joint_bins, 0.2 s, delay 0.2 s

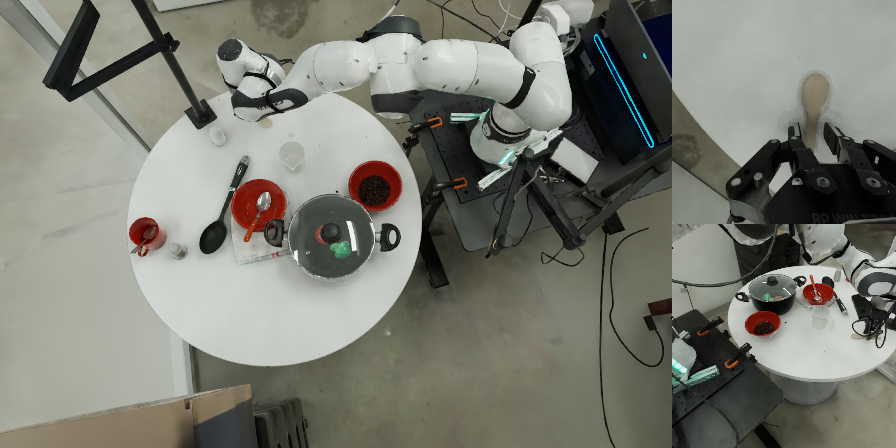R joints -14 74 -24 -62 30 129 8, 643 -370 19, -3 0 -100, 76 65 -2, 35. Camera 626 450 1430, -8 -26 -96, -95 31 0

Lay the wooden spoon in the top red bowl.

128 127 129 126 128 129 126 100
